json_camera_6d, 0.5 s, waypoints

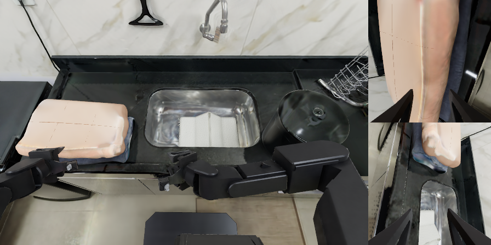R -43 127 609, -65 -18 74, -3 -96 -26, 50. L -420 114 643, 1 -22 97, 6 97 22, 50. Camera 931, -1 -47 -88
{"right": {"position": [-0.043, 0.127, 0.609], "rotation": [-0.758, 0.191, -0.624, -0.027, -0.965, -0.262], "gripper": 0.050}, "left": {"position": [-0.420, 0.114, 0.643], "rotation": [0.998, -0.051, -0.027, 0.055, 0.973, 0.224], "gripper": 0.050}}

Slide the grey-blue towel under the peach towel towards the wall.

{"right": {"position": [-0.043, 0.127, 0.609], "rotation": [-0.758, 0.191, -0.624, -0.027, -0.965, -0.262], "gripper": 0.050}, "left": {"position": [-0.418, 0.141, 0.630], "rotation": [0.924, -0.330, -0.195, 0.373, 0.890, 0.262], "gripper": 0.100}}
